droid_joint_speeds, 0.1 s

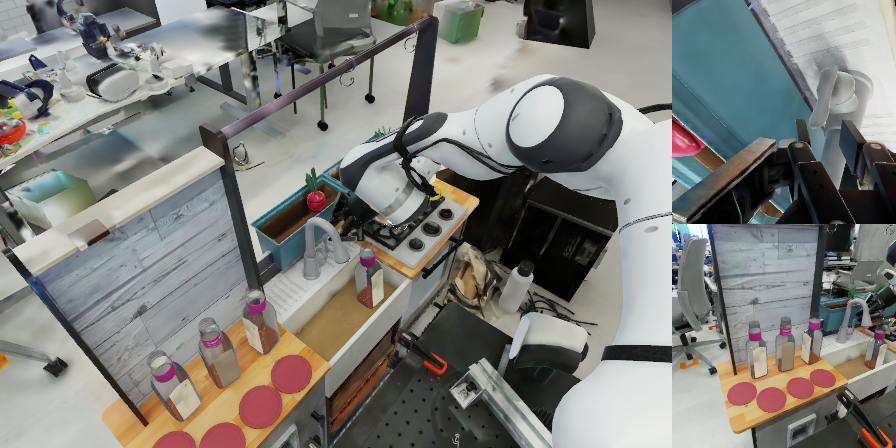R joints -54 62 32 -95 26 164 -131, 676 -260 123, 51 31 -80, -82 47 -34, 30. Camera 153 295 919, 48 -52 -71, -74 -68 0

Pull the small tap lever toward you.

[0.01, 0.00, -0.01, 0.00, 0.02, 0.00, -0.01, 0.66]
